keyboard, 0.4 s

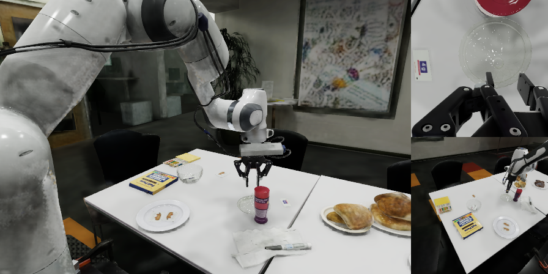R 161 417 801, 0 100 -1, -100 0 3, 36. Camera 509, -1 28 96, 100 3 0

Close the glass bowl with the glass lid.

> d7 f3 s6 x1
